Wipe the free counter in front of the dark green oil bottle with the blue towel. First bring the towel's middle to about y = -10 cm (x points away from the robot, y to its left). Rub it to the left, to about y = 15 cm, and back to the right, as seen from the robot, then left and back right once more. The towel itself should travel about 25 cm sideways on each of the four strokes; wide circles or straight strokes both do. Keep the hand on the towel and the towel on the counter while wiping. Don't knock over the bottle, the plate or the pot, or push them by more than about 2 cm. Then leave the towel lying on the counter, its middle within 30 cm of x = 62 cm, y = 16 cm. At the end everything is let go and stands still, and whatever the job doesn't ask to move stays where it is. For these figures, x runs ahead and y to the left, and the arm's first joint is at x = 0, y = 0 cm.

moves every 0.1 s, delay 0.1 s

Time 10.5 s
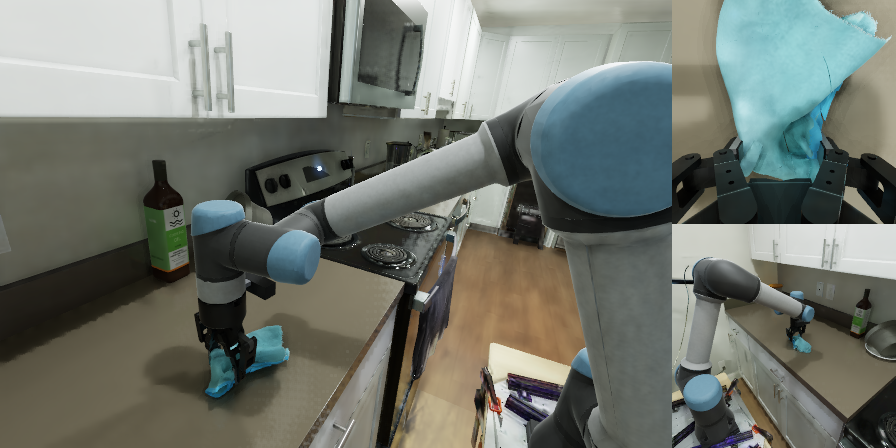C520 R459618366500600500583500444056

R507498523
R507498523
R508498523
R508498524
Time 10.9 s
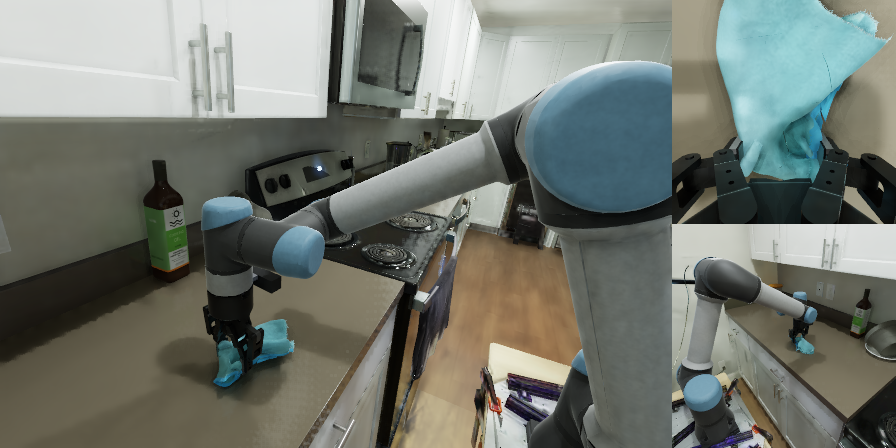C520 R460618371500600500583500444056

R508499524
R507499524
R507498523
R507498523
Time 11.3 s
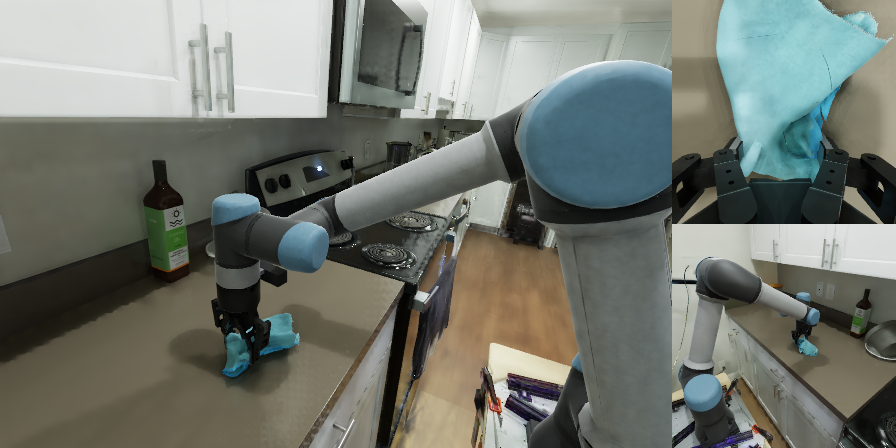C520 R462618377500600500583500444056

R507498523
R507498523
R507498523
R507498524
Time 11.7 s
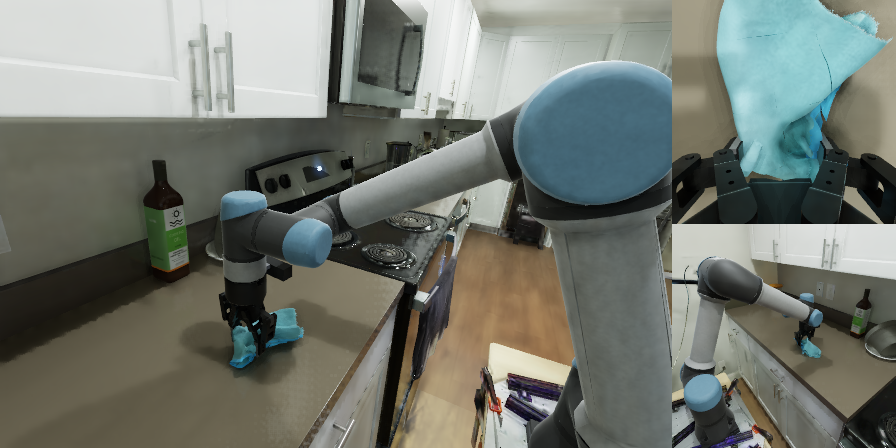C520 R464618383500600500583500444056

R508498524
R508498524
R507498523
R507498523
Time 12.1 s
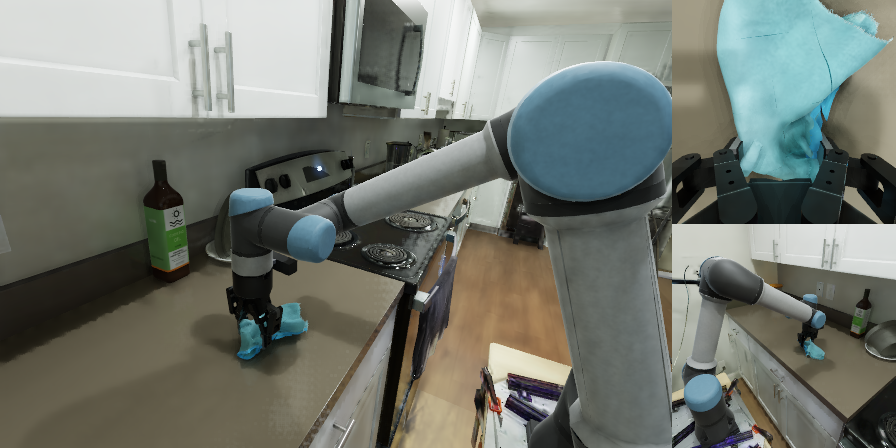C520 R466618388500600500583500444056

R507498523
R507498523
R507498524
R507498524
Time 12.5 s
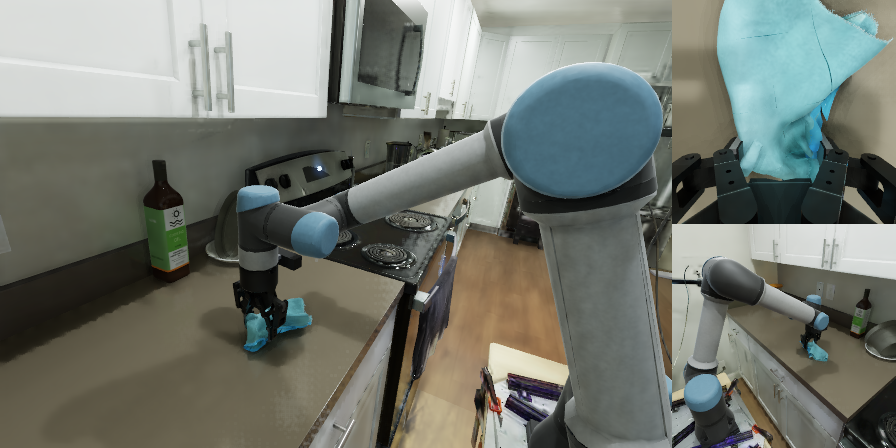C520 R468618394500600500583500444056

R507498524
R507499524
R507499523
R506499523
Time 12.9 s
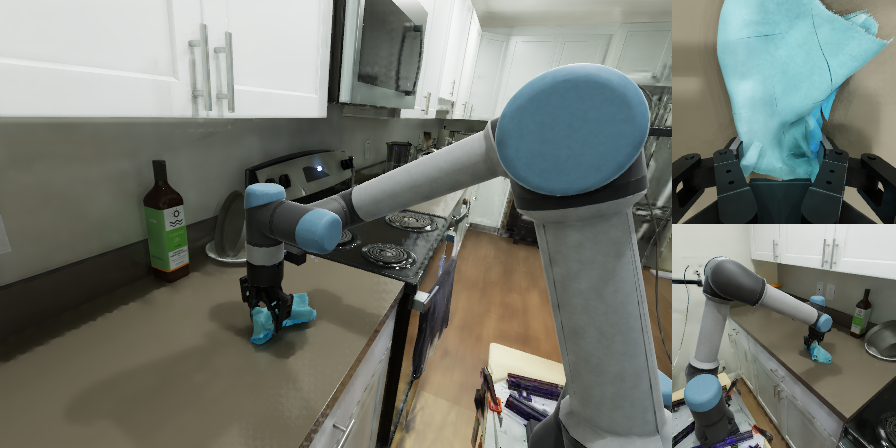C520 R470618399500600500583500444056

R506499523
R506499524
R506499524
R506499525
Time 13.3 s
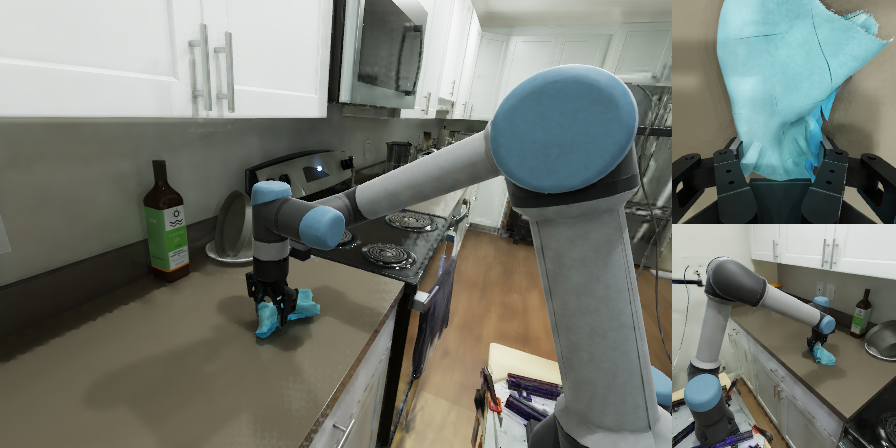C520 R471618405500600500583500444056

R506499525
R506499525
R506499523
R506499523
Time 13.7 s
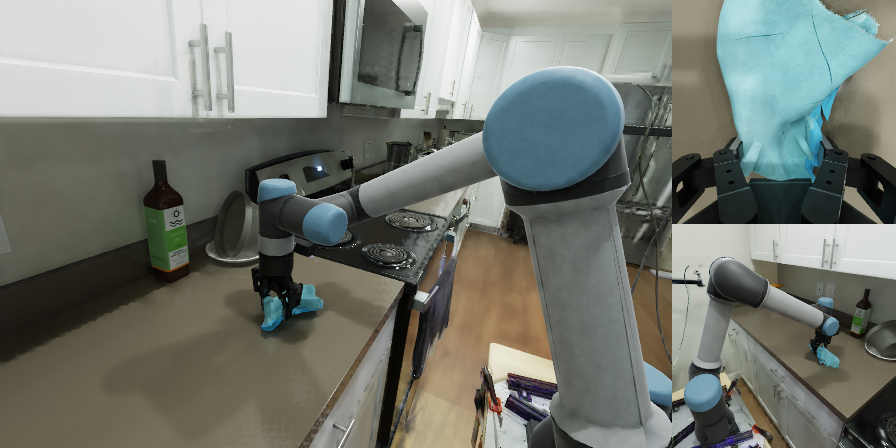C520 R473618410500600500583500444055

R506499523
R506499524
R506499524
R506499525
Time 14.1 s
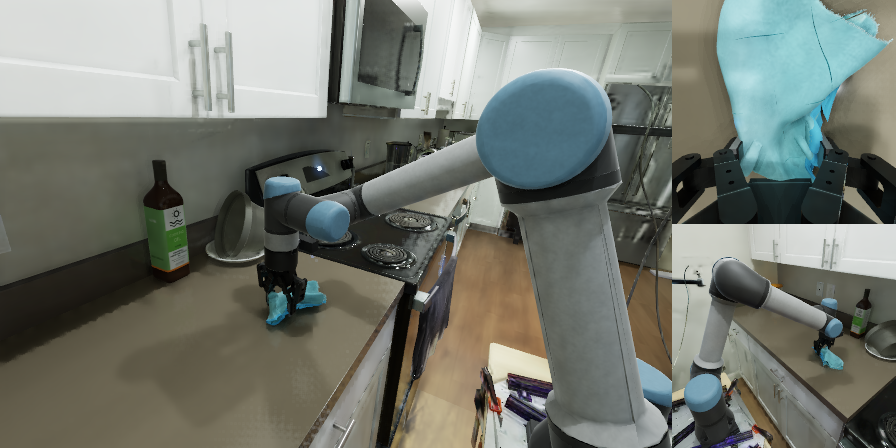C520 R475618416500600500583500444055

R506499525
R506499525
R506499524
R501499512
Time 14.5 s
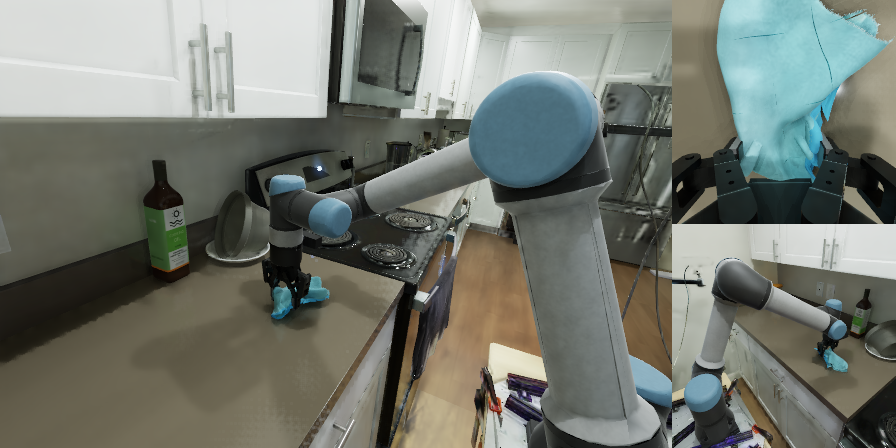C520 R477618422500600500583500444055

R497499501
R493499491
R491499485
R489499480
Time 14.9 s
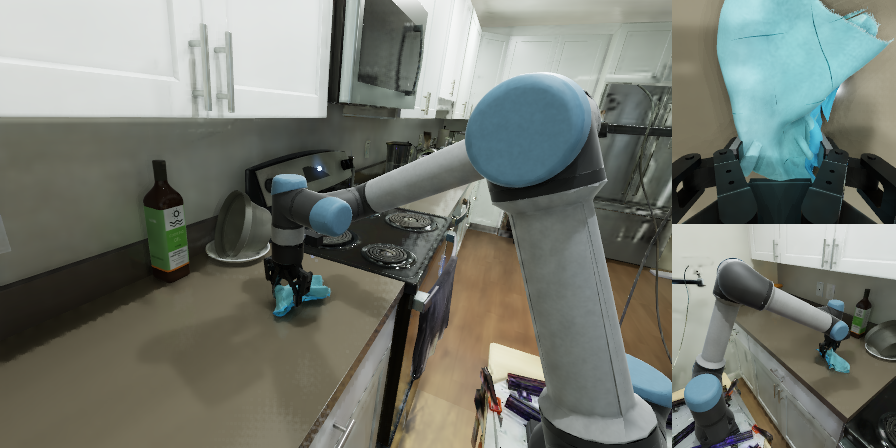C520 R477618423500600500583500444055

R488499478
R488499477
R490499480
R490499479
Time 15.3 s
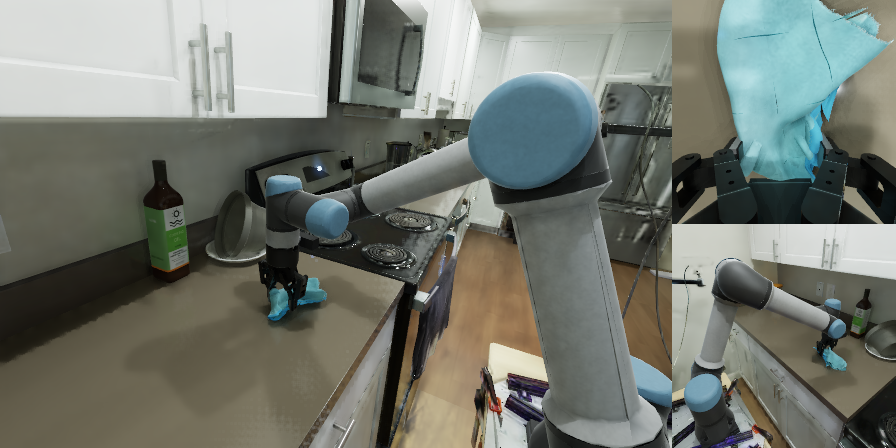C520 R475618419500600500583500444055

R490499479
R489499477
R489498476
R489498475
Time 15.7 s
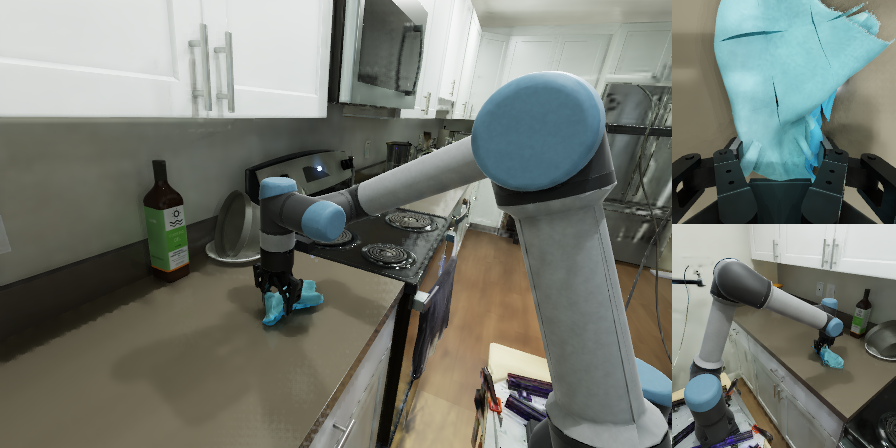C520 R472618414500600500583500444055

R489498475
R489498475
R491498479
R490498479
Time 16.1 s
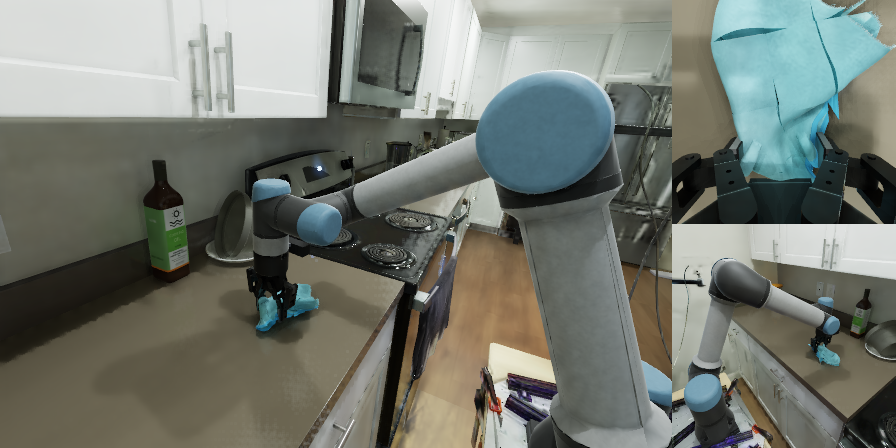C520 R470618409500600500583500444055

R490498478
R490498477
R489498476
R489498476
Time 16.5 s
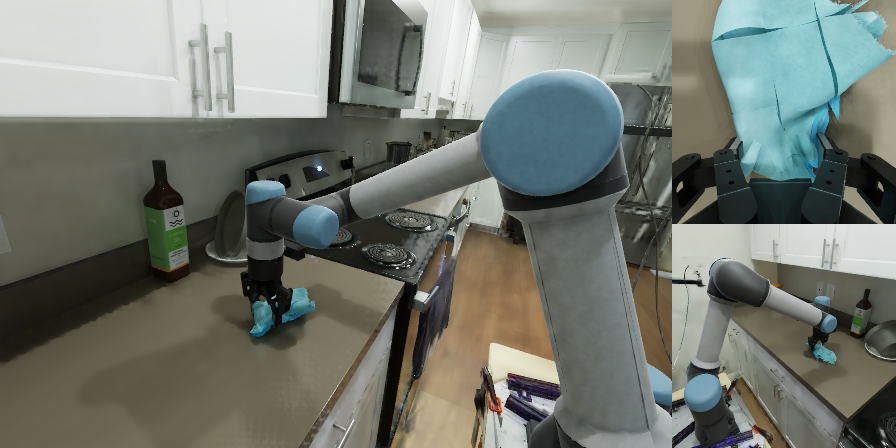C520 R468618404500600500583500444055

R488498476
R488498476
R489499479
R489499479
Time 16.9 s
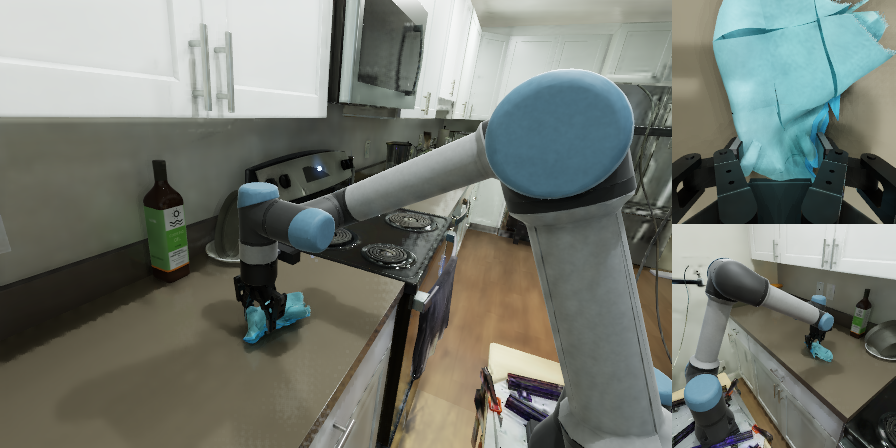C520 R466618398500600500583500444055

R489499479
R489499478
R488499477
R488499477
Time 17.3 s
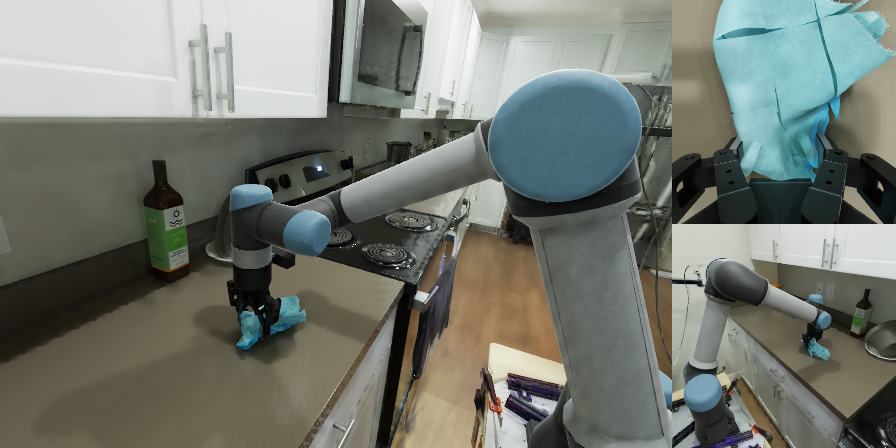C520 R463618394500600500583500444055

R488499476
R488499476
R490499479
R490499479
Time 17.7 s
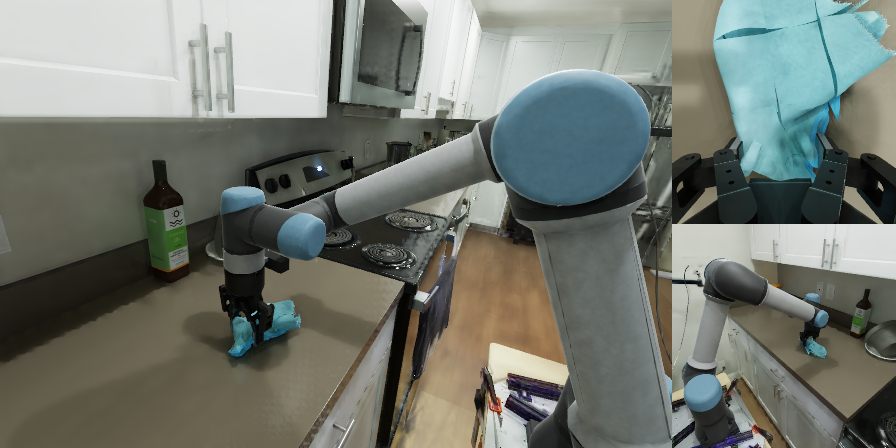C520 R461618389500600500583500444055

R489499479
R489499478
R488499477
R488499477
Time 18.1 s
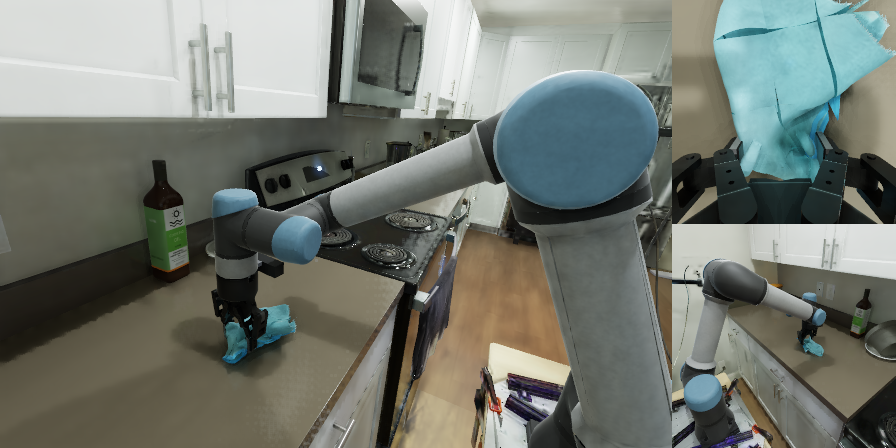C520 R459618384500600500583500444055

R488499476
R488499476
R490499479
R490499479
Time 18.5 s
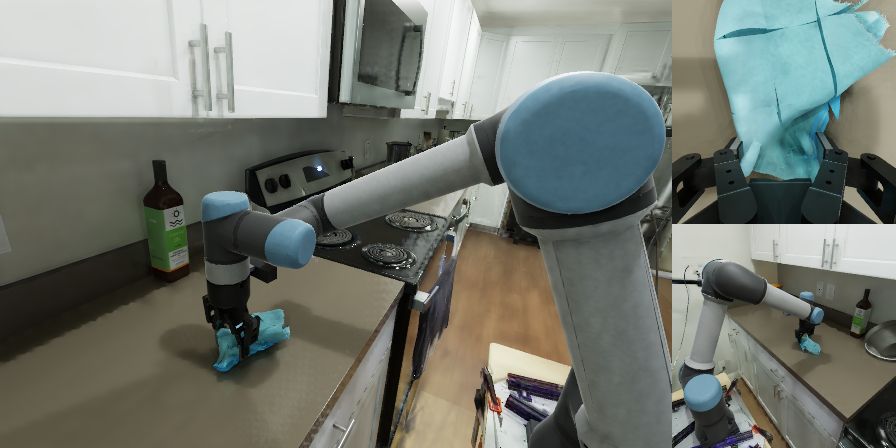C520 R456618379500600500583500444055

R490499479
R489499478
R488499477
R488499476
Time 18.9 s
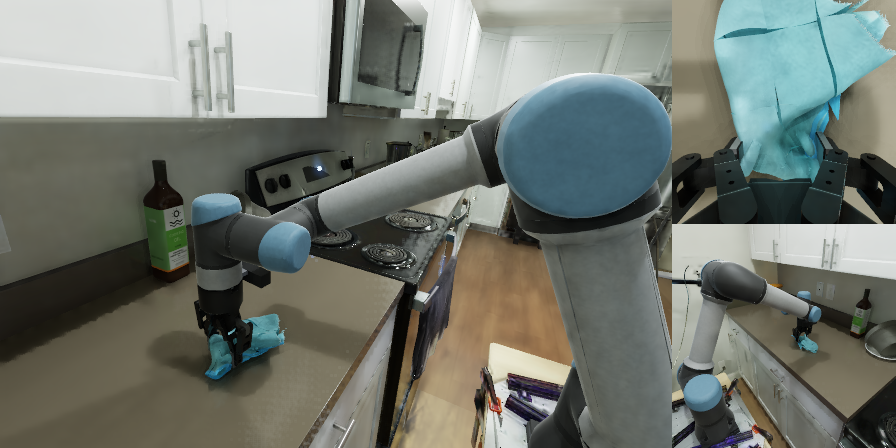C520 R454618374500600500583500444055

R488499476
R488499476
R490499479
R495499490
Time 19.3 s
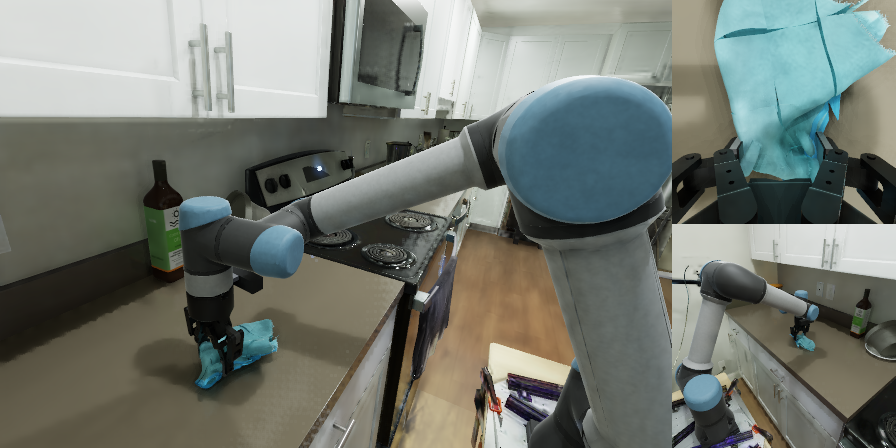C520 R452618369500600500583500444055

R500499501
R504499510
R506499516
R508499520
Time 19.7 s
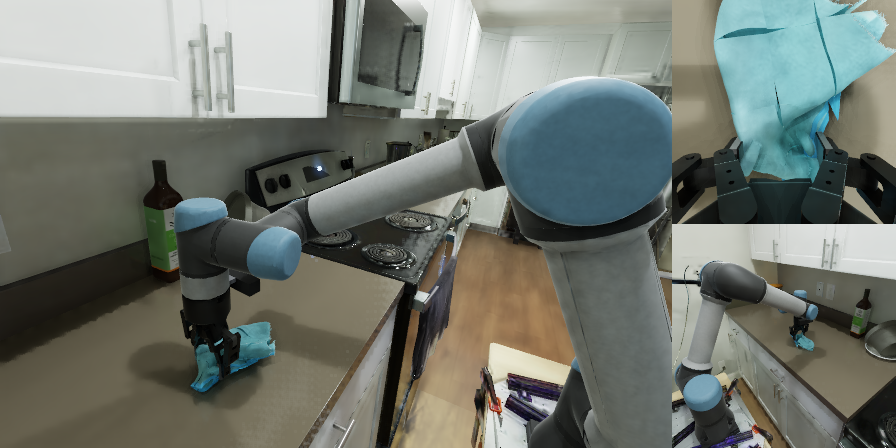C520 R451618368500600500583500444055

R509499521
R510498522
R508498519
R509498519
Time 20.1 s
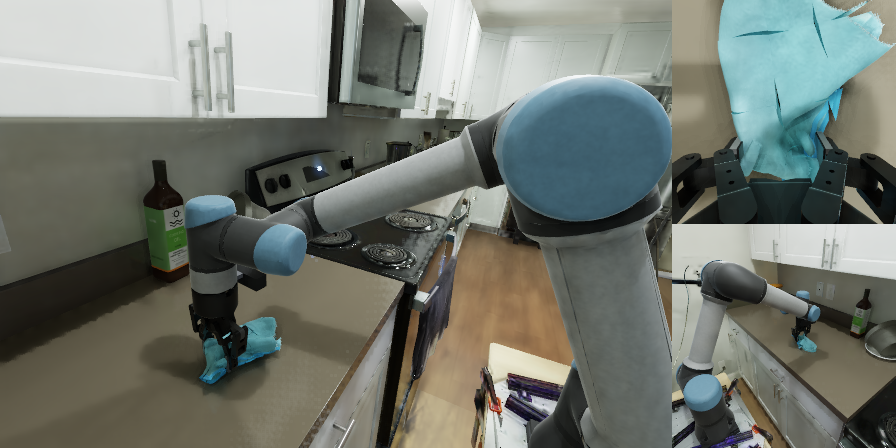C520 R453618373500600500583500444055

R509498520
R509498521
R510498522
R510498522
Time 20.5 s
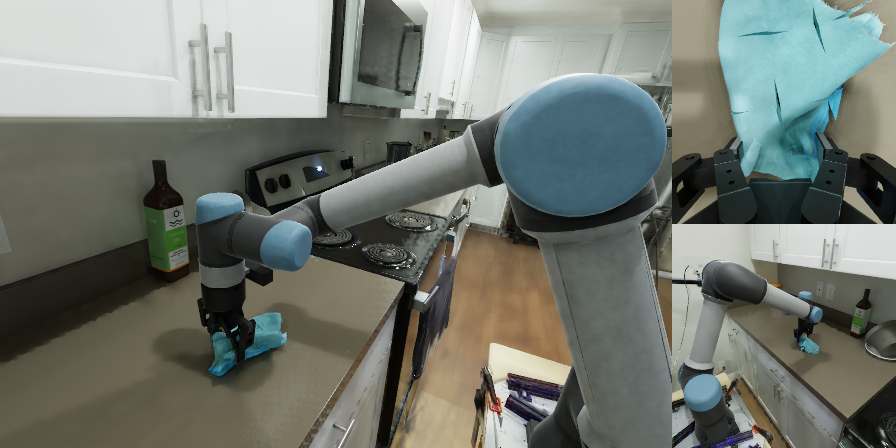C520 R455618377500600500583500444055

R510498523
R510498523
R509498519
R509498519
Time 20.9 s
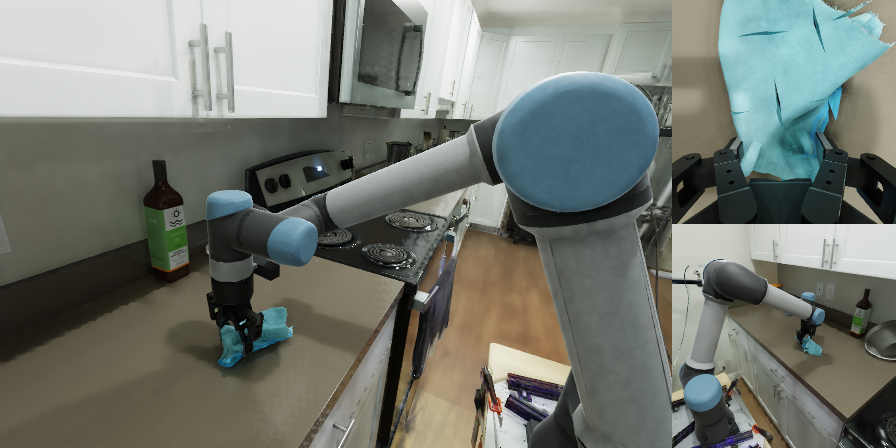C520 R458618383500600500583500444055

R509498519
R509498521
R510498522
R510498522
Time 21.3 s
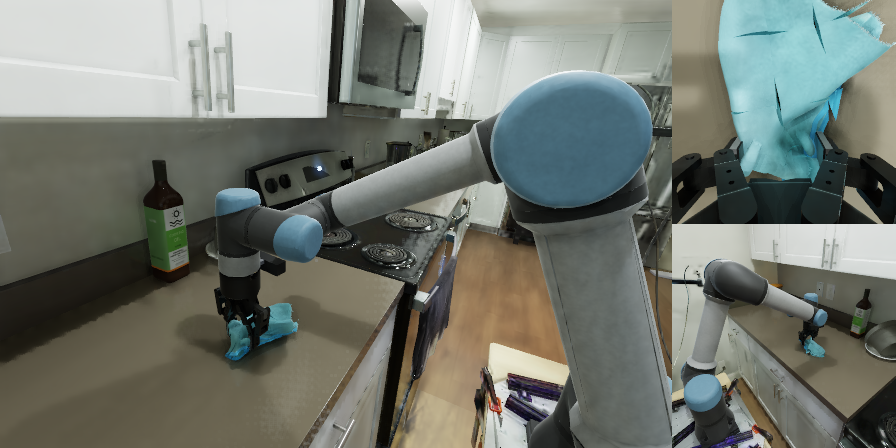C520 R460618387500600500583500444055

R510498523
R510498523
R509498519
R509498519
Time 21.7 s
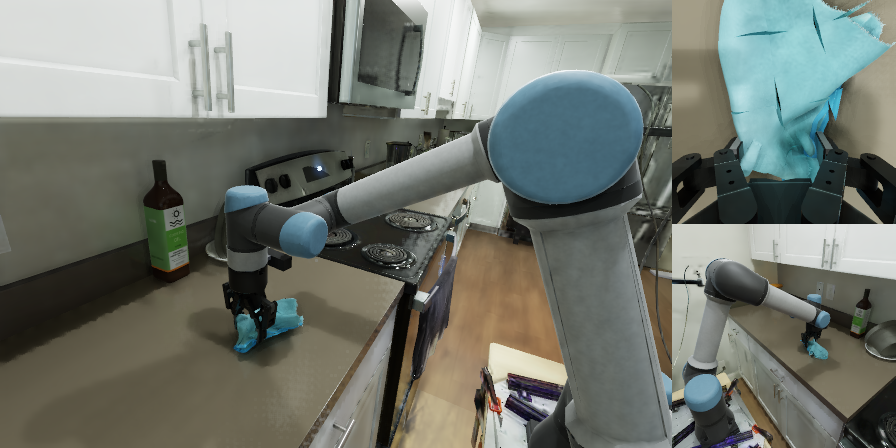C520 R463619393500600500583500444055

R509498519
R509498521
R510498522
R510498522
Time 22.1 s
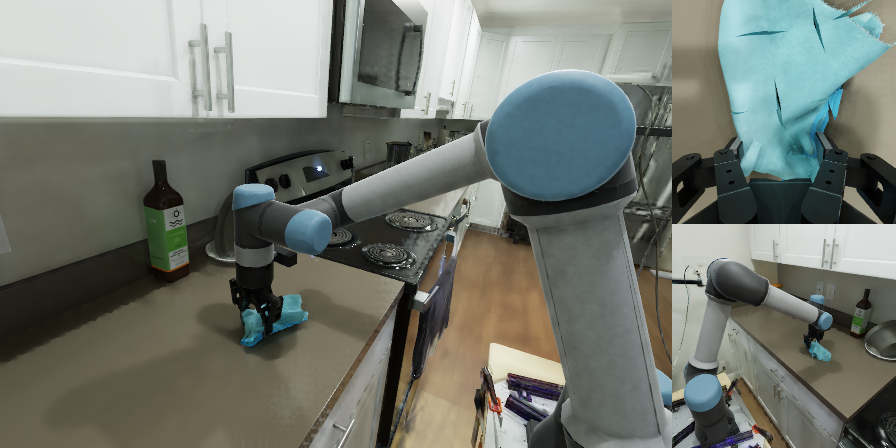C520 R465619397500600500583500444055

R510498523
R510498523
R508498519
R509498519
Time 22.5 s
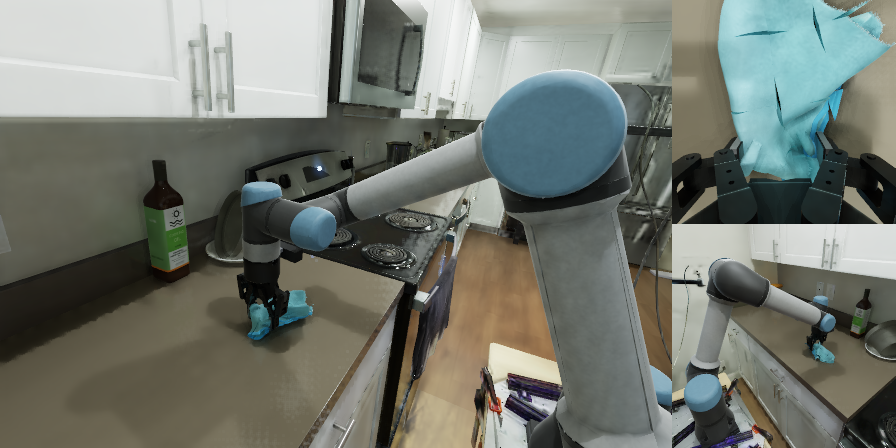C520 R467619403500600500583500444055

R509498519
R509498520
R510498522
R510498522
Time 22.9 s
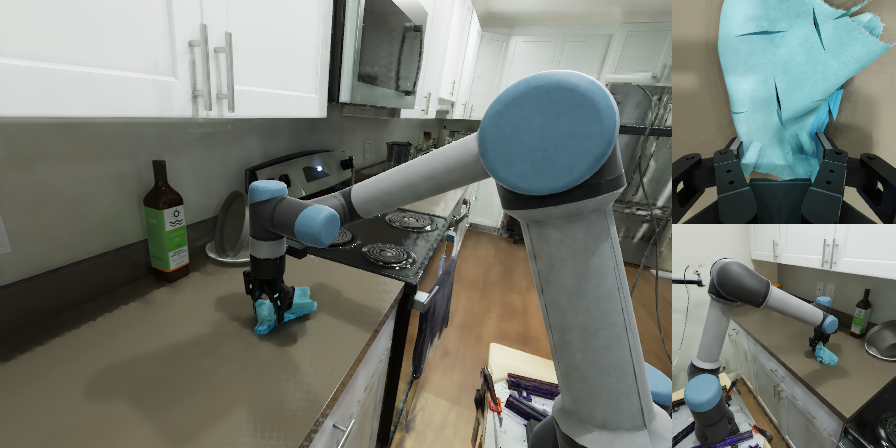C520 R469619407500600500583500444055

R510498523
R510498523
R508498519
R509498519
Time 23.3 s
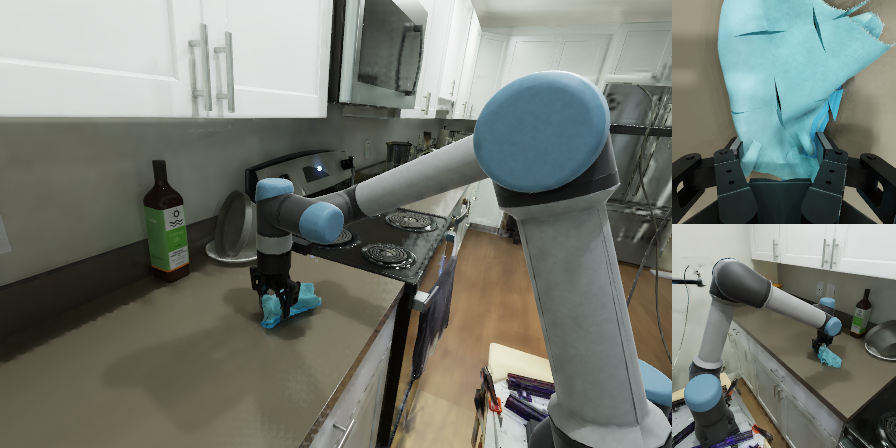C520 R472619412500600500583500444055

R509498520
R509498521
R509498522
R509498523
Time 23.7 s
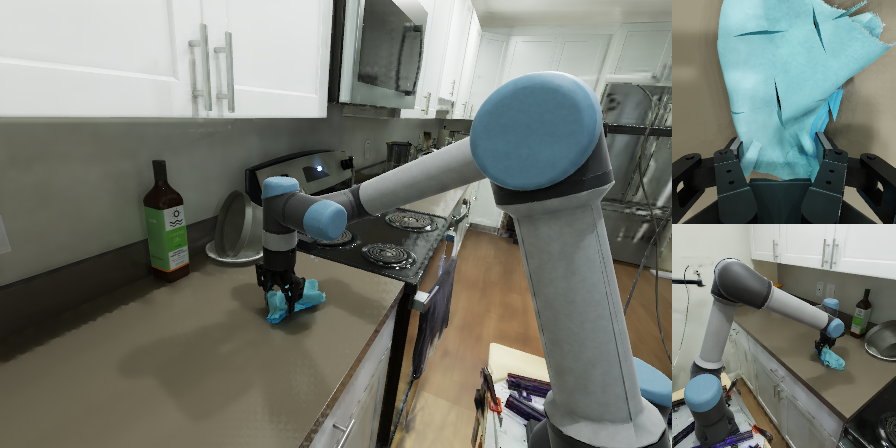C520 R474619417500600500583500444055

R509498523
R509498523
R508498520
R503498509
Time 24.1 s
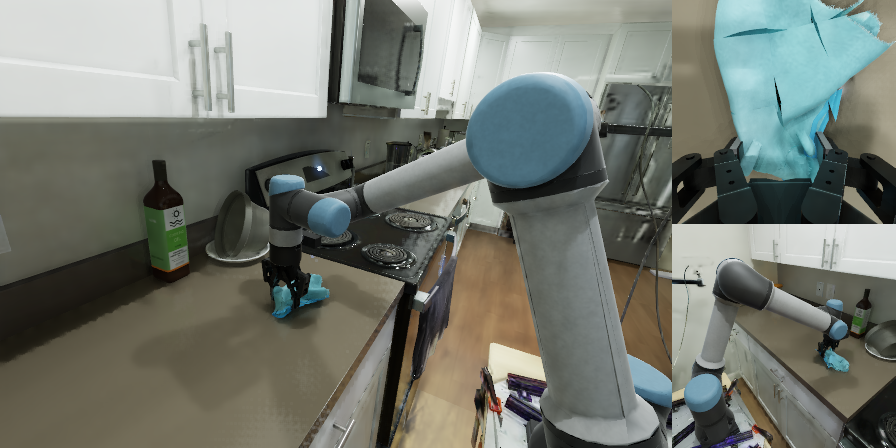C520 R477618422500600500583500444055

R498499498
R494499489
R491499483
R489499480
